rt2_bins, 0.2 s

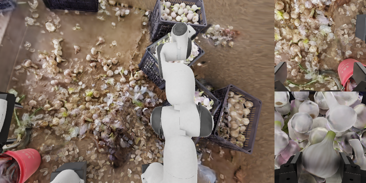R 829 -469 281, 27 -46 -85, -82 -56 4, 45. L 325 266 630, -3 2 -100, -100 0 3, 85. Camera 307 -27 1067, 24 -14 -96, -4 -99 14

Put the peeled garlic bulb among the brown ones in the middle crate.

0 128 128 128 128 128 128 241 128 128 128 128 128 128 0
